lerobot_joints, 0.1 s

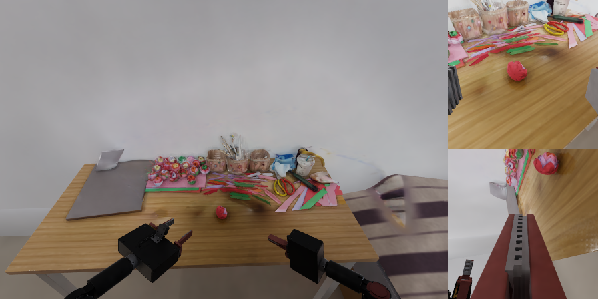R joints 95 -97 -72 -71 73 61 -10, 487 -155 155, 64 72 -27, -18 -20 -96, 0. L joints -71 -82 130 -121 13 32 -7, 482 145 231, 77 -55 -34, -58 -82 1, 70. Torso joints 661. Base. Camera 103 -1 829, 79 0 -61, -1 -100 -1
{"right_j1.pos": 95.2, "right_j2.pos": -96.6, "right_j3.pos": -71.7, "right_j4.pos": -70.8, "right_j5.pos": 72.6, "right_j6.pos": 60.8, "right_j7.pos": -9.8, "right_grip.pos": 0, "left_j1.pos": -70.7, "left_j2.pos": -82.4, "left_j3.pos": 130.3, "left_j4.pos": -121.2, "left_j5.pos": 13.3, "left_j6.pos": 31.5, "left_j7.pos": -7.0, "left_grip.pos": 100, "t1.pos": 661.0, "forward.pos": 0.0, "left.pos": 0.0, "turn_left.pos": 0.0}

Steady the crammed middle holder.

{"right_j1.pos": 95.2, "right_j2.pos": -96.6, "right_j3.pos": -71.7, "right_j4.pos": -70.8, "right_j5.pos": 72.6, "right_j6.pos": 60.8, "right_j7.pos": -9.8, "right_grip.pos": 0, "left_j1.pos": -70.7, "left_j2.pos": -82.4, "left_j3.pos": 130.3, "left_j4.pos": -121.2, "left_j5.pos": 13.3, "left_j6.pos": 31.5, "left_j7.pos": -7.0, "left_grip.pos": 100, "t1.pos": 661.0, "forward.pos": 9.5, "left.pos": -2.3, "turn_left.pos": 0.0}
